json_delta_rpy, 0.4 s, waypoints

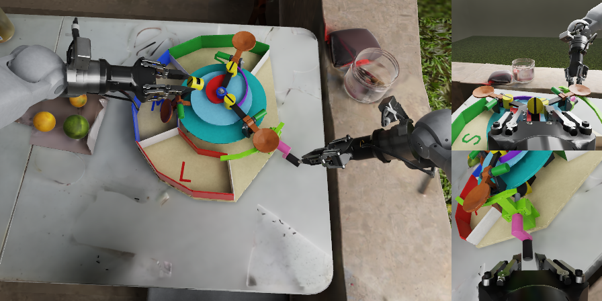R 443 -202 48, 5 74 -67, 71 -49 -50, 21. L 552 64 190, 18 -91 -36, -98 -19 0, 26. Camera 122 -27 896, 37 1 -93, 4 -100 0

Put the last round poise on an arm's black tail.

{"right": {"position": {"x": -0.2, "y": 0.0, "z": 0.1}, "grip": 0.23}, "left": {"position": {"x": -0.8, "y": 5.2, "z": -6.3}, "rotation": {"roll": 0.0, "pitch": 0.0, "yaw": 0.1}, "grip": 0.00}}
